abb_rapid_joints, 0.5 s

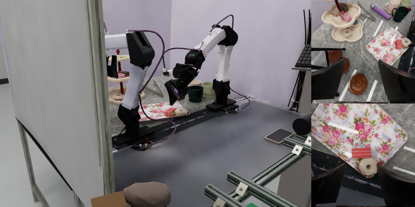R joints 89 88 55 -43 37 66, 80 -12 96, 62 20 -76, 32 -95 0, 83. L joints 26 73 65 -77 70 84, 250 270 248, 44 -83 -34, -88 -47 0, 85. Camera -881 879 583, 73 -58 -36, -62 -78 0
T_ROB_R: MoveAbsJ [89.0,87.6,55.2,-43.4,37.5,65.9], vmax, fine, tool0;
T_ROB_R: g_MoveTo 83.5;
T_ROB_L: MoveAbsJ [25.8,72.9,65.2,-77.5,69.9,84.0], vmax, fine, tool0;
T_ROB_L: g_MoveTo 85.2;

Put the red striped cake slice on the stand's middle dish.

T_ROB_R: MoveAbsJ [84.8,93.1,47.2,-25.2,34.9,58.4], vmax, fine, tool0;
T_ROB_R: g_MoveTo 82.7;
T_ROB_L: g_MoveTo 86.3;
